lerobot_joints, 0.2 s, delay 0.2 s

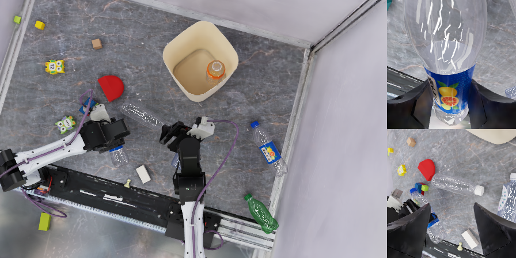R joints 17 65 61 -34 -9 40, 296 -157 233, 70 39 -61, -4 -82 -57, 66. L joints -50 102 80 -68 -8 -87, 197 51 94, 9 9 -99, 61 -79 -1, 45. Camera 245 -237 1382, 6 2 -100, 27 -96 0
{"right_j1.pos": 17.4, "right_j2.pos": 65.0, "right_j3.pos": 61.4, "right_j4.pos": -34.5, "right_j5.pos": -8.6, "right_j6.pos": 39.6, "right_grip.pos": 77, "left_j1.pos": -50.0, "left_j2.pos": 101.7, "left_j3.pos": 79.8, "left_j4.pos": -68.3, "left_j5.pos": -8.1, "left_j6.pos": -87.1, "left_grip.pos": 53}

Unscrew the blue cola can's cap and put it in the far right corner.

{"right_j1.pos": 16.7, "right_j2.pos": 66.3, "right_j3.pos": 63.2, "right_j4.pos": -36.9, "right_j5.pos": -11.1, "right_j6.pos": 42.1, "right_grip.pos": 77, "left_j1.pos": -50.7, "left_j2.pos": 96.3, "left_j3.pos": 82.4, "left_j4.pos": -67.1, "left_j5.pos": -13.9, "left_j6.pos": -66.4, "left_grip.pos": 0}
